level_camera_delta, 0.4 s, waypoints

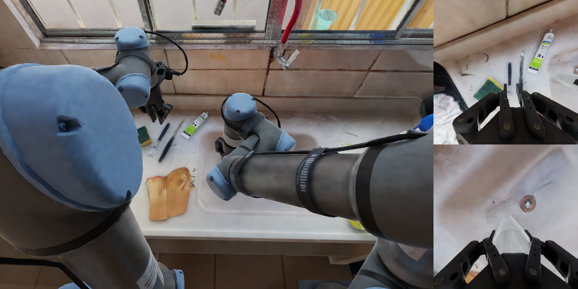R 57 742 385, 0 100 0, 78 0 -63, 68. L -205 654 516, 0 100 0, 94 0 -34, 24. Camera 846, 0 85 53, 100 0 0

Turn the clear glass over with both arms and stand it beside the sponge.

R500495500500499500459 L500497500500500498501
